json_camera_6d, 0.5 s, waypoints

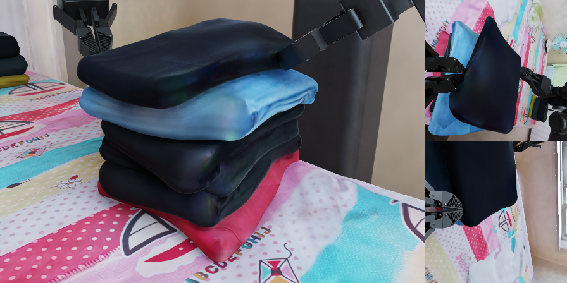R -174 -133 691, 34 80 -49, -91 15 -39, 0. L 100 -112 603, -77 43 48, 36 -33 87, 0. Camera 331, 0 -93 -36
{"right": {"position": [-0.174, -0.133, 0.691], "rotation": [0.242, -0.575, -0.782, -0.909, 0.148, -0.390], "gripper": 0.000}, "left": {"position": [0.100, -0.112, 0.603], "rotation": [-0.532, -0.841, -0.100, 0.358, -0.330, 0.874], "gripper": 0.000}}

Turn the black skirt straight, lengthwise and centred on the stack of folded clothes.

{"right": {"position": [-0.160, -0.125, 0.673], "rotation": [0.243, -0.580, -0.778, -0.904, 0.155, -0.398], "gripper": 0.000}, "left": {"position": [0.116, -0.120, 0.626], "rotation": [-0.537, -0.836, -0.112, 0.350, -0.341, 0.872], "gripper": 0.000}}
